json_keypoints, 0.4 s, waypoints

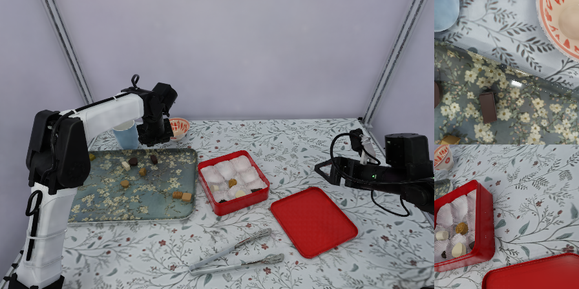R 315 -259 160, 67 53 -52, 29 -83 -48, 92. L 496 251 106, 42 17 -89, 39 -92 0, 30. Camera -160 14 667, 75 4 -66, 3 -100 -3
{"right": {"points": [234.7, -323.1, 222.3, 299.2, -212.9, 187.2, 331.4, -305.8, 133.5]}, "left": {"points": [445.9, 230.0, 212.7, 506.1, 227.9, 106.0, 486.7, 273.8, 105.8]}}

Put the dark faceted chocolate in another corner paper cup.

{"right": {"points": [234.6, -322.9, 222.3, 299.1, -212.7, 187.2, 331.3, -305.6, 133.5]}, "left": {"points": [450.9, 246.1, 186.4, 509.8, 255.0, 79.3, 484.1, 297.0, 80.0]}}
